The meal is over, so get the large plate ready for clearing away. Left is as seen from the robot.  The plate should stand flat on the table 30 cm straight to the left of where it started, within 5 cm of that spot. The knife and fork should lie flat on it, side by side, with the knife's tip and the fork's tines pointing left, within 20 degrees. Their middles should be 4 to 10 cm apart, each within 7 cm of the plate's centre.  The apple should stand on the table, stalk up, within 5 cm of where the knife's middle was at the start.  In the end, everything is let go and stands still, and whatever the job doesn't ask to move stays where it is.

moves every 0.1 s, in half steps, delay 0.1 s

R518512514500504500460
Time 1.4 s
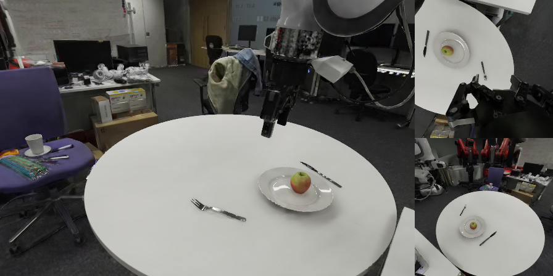C525 R537561379489599503442496419087e641464312

R536522530500506498460
R557534546500510498460
R570542559500512498460
R576544563501510498470
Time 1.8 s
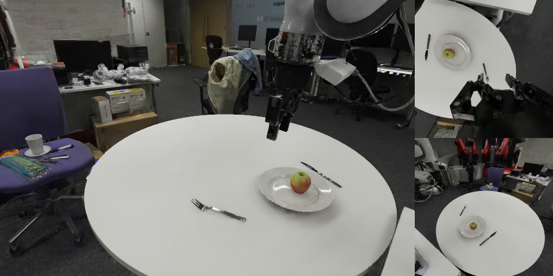C525 R542563382490600502439496421060e641464312

R557532547502506500480
R557532547504506499490
R558534549504506499500
R568540557504506499500
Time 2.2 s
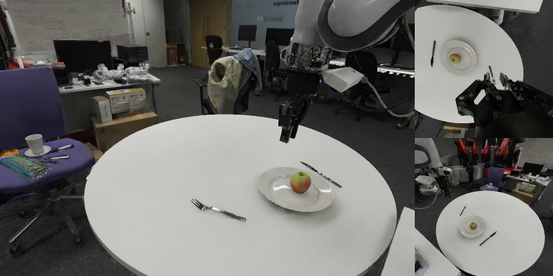C525 R550568389491600502434495425034e641464313

R557534547
R560534549501504498500
R562536550501506498500
R568540559501508498500
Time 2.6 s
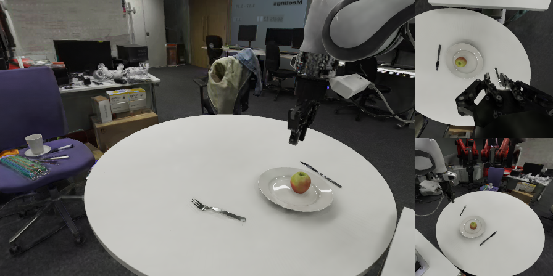C525 R559574396492600501430496429034e640464314

R555534548503506497500
R558536549503506497500
R560538551503506497500
R570542559501506498500
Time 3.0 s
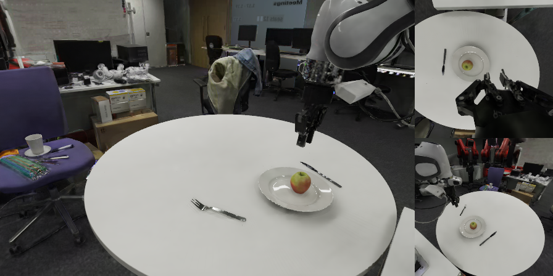C525 R567578402493600501427496432034e639463316

R559532547
R560534549501504498500
R563536552503506497500
R570540559503508497500
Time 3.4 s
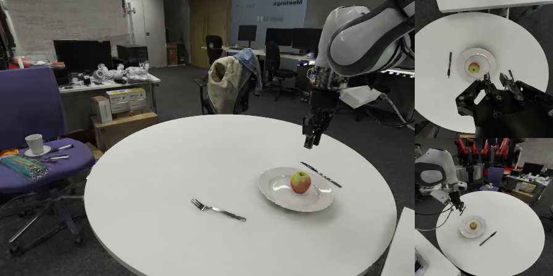C525 R575583408494600501424496436034e637463319

R557534547503504497500
R560536549501504498500
R562536550501506498500
R570540559501508498500
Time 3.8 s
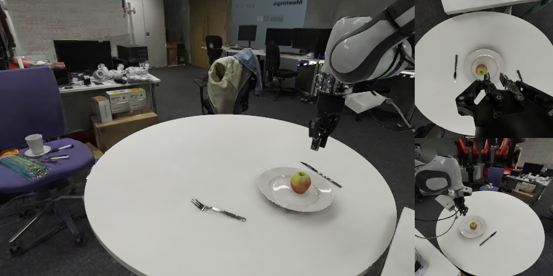C525 R583589414495600501421496439034e635463324

R558530551501504498500
R559532555501504496500
R558534560501506496500
R566538566501508496500
